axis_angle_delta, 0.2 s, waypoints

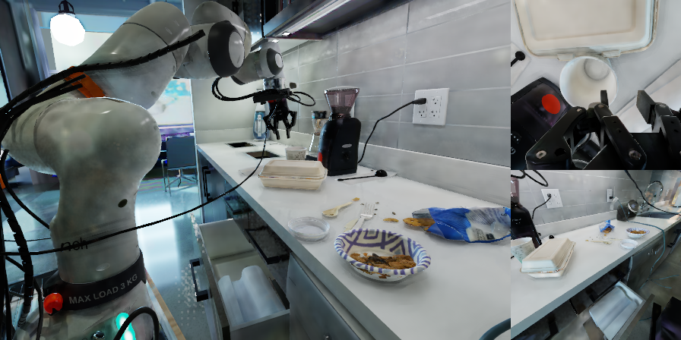R 692 362 165, 11 -10 -99, -51 85 -15, 36. Camera -13 -449 290, 55 80 -24, 82 -58 -4

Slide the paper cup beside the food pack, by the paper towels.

position: 0.6 0.1 -1.7; rotation: 0.16 -0.36 -0.92 7.1; gripper: 3.6
